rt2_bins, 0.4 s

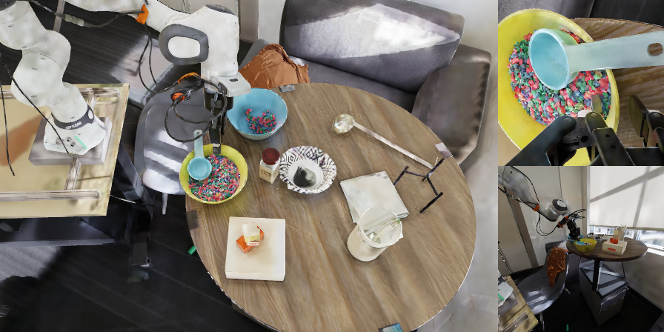R 516 -263 60, -7 -46 -88, 11 88 -47, 31. Camera 584 -793 840, 2 51 -86, 100 -3 0

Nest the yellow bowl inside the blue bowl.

0 127 128 128 128 128 128 254
